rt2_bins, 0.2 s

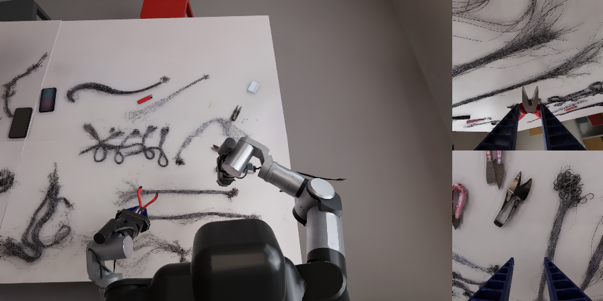R 439 1 95, 12 21 -97, -99 3 -12, 39. L 332 307 89, 56 -9 -82, 39 91 16, 28. Camera 46 -11 1259, 39 -2 -92, -9 -100 -1

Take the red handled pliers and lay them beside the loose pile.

0 143 108 119 134 138 81 151 129 155 130 120 138 171 204
